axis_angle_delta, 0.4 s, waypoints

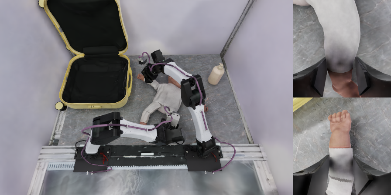R 478 -4 58, 26 61 -75, 88 -47 -8, 41. L 125 -120 31, 66 -28 -69, -39 -92 -1, 47. Camera -181 -8 937, 50 1 -86, 0 -100 -1

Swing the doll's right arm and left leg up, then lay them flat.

right position: -0.1 -0.5 -3.9; rotation: -0.88 0.48 0.02 7.7; gripper: 2.7
left position: 0.6 -0.6 -0.8; rotation: -0.56 -0.82 0.13 3.2; gripper: 2.9
